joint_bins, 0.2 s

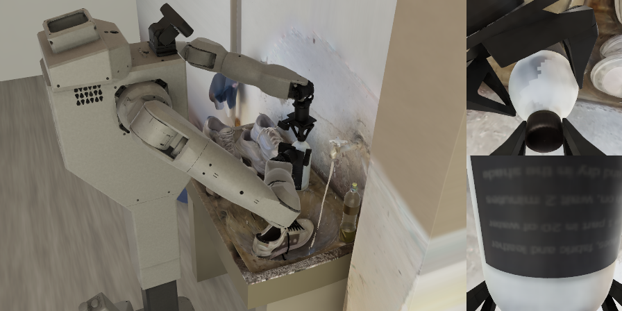R joints -51 -31 89 86 120 -11 24, 655 88 188, 79 58 -18, -59 81 0, 85. L joints 75 34 -89 -82 -20 -29 78, 657 91 244, 5 1 -100, -19 98 0, 31. Torso joints -95. Base. Head 0 52. Camera -288 -1409 1352, 33 76 -56, 92 -40 0

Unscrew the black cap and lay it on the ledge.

127 128 130 128 127 127 129 207 121 128 137 128 138 212 137 0 128 128 128 128 128 128
